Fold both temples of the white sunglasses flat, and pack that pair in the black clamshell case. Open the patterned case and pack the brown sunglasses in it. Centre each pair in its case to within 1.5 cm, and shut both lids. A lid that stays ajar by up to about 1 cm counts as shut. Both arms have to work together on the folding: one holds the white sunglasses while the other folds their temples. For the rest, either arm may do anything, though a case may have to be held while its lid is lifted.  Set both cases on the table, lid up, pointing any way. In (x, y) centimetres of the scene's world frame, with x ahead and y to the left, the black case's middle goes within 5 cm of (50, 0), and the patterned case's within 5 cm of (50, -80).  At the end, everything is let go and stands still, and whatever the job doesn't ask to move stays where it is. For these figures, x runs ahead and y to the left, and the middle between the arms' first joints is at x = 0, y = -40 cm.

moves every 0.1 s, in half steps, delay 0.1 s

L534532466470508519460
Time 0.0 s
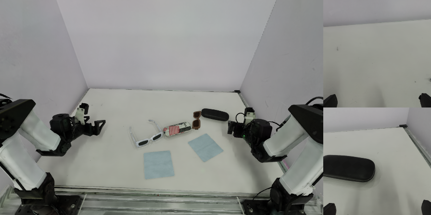C541 R600645389506529595600506492095 L418639389534531589594493467096

L568562433441514536460
L604544420438526548460
L612516428444530553480
L603510432448530554486
L599514431448528556500
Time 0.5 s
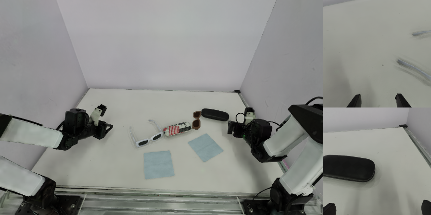C541 R600645389506529595600506492095 L441639379540558571586502450037

L596510426450530557500
L596504426452530556500
L594508426450530557500
L593510423447530558500
L593504423448530556500
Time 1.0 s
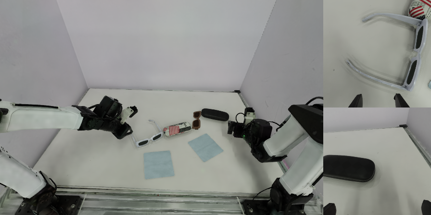C541 R600645389506529595600506492095 L469637369534584543568510428037

L590498425448530554500
L592496435456526548500
L594498444462524542500
L566520462471516530500
L540538475480510520500
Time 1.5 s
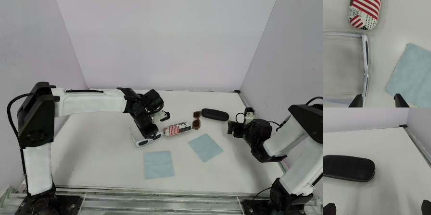C541 R600645389506529595600506492095 L496635362520596520549508413037

L503534480486502513500
L492516490492500508500
L497496495
L497492495
L497492495
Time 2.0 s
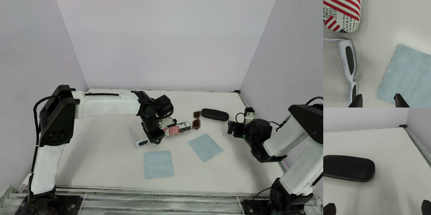C541 R600645389506529595600506492095 L496641359515598516547507412037

L497492495
L499492496
L501492498
L501496498
hold
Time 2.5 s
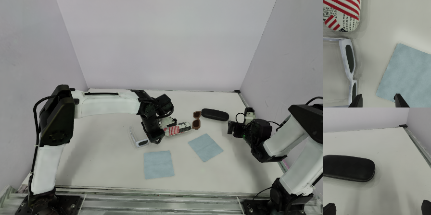C541 R600645389506529595600506492095 L496640359514598515547506412037

hold
hold
hold
hold
R500500500500500500460 L494508513
R500500500500500500460 L489512524501500498500
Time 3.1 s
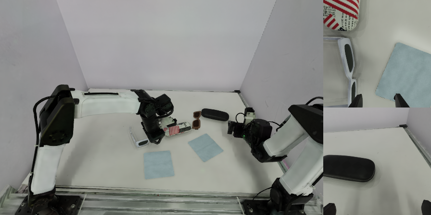C541 R600645389506529595600506492080 L496640359514598514547506412037

R500500500500500500460 L483520533
R500500500500500500460 L477526539
R500500500500500500460 L476534537
R500500500500500500469 L475540533
R500500500500500500486 L475544531500504500500
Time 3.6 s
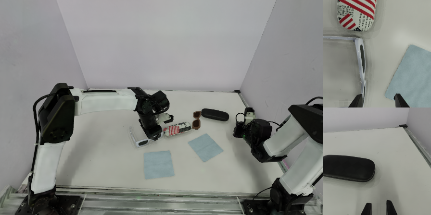C541 R600645389506529595600506492002 L493641365515598515550505414037

L480544530
L484548523
L491550518
L492556508499506502500
L491560502499506504500
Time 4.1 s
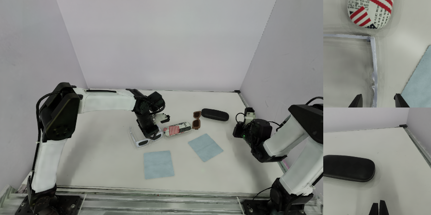C541 R600645389506529595600506492000 L490647369515598515550505414037

L492548500
L492534500
L495520503
L495516503
L494516500
